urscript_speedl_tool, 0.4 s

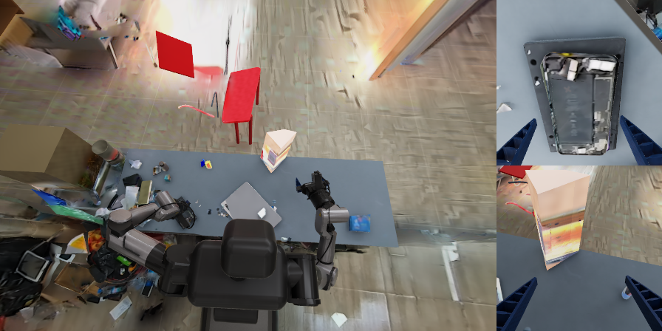R 303 1107 387, -17 56 81, 98 -1 21, 101. L -411 1341 253, -4 100 5, -78 0 -62, 94. Camera 1395, 0 92 38, 100 0 0

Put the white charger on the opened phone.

speedl(in_tool([0.000, 0.000, 0.000, 0.00, 0.00, 0.00]), a=5) # right
rq_move(0) # right
speedl(in_tool([0.081, -0.099, -0.043, 0.06, 0.08, -0.47]), a=5) # left
rq_move(17) # left
